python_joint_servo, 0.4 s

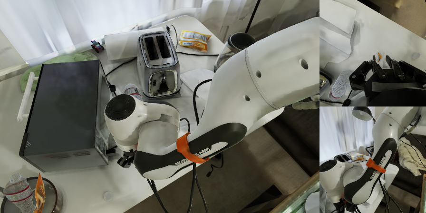R joints 28 39 16 -103 -18 140 31, 478 433 45, -1 -2 -100, -40 92 -2, 40. Camera 236 495 768, 45 -29 -85, -52 -85 1
arm.servo_j([0.481, 0.674, 0.272, -1.800, -0.314, 2.437, 0.541])
arm.gripper.move(0.040)

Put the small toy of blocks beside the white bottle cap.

arm.servo_j([0.492, 0.732, 0.258, -1.778, -0.326, 2.490, 0.548])
